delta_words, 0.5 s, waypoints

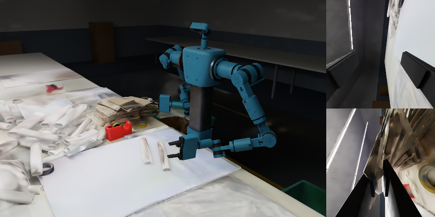R -95 763 2239, -98 -2 21, -2 100 2, 9. L 41 755 1402, -91 -4 -42, -7 100 6, 72. Camera 951, 0 34 94, 100 0 0

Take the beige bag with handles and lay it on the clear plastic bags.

R right 3 up 138 tipaway 16 tipleft 17 close 9 L right 0
